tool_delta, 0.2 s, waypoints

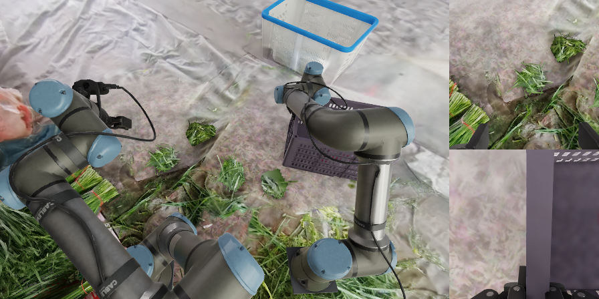R 367 1006 879, -1 100 -1, 96 1 -26, 14. L -361 622 506, -4 87 48, 100 2 3, 88. Camera 1237, -1 83 56, 100 1 0

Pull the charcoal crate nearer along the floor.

R503492489501501500487
